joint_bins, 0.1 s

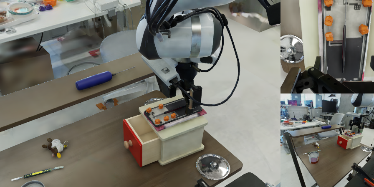R joints -6 35 -15 -111 14 145 65, 583 -214 140, 0 0 -100, 100 -6 0, 86. Camera 23 259 732, 68 -41 -60, -51 -86 0

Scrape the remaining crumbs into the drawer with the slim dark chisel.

128 128 128 128 128 128 128 245
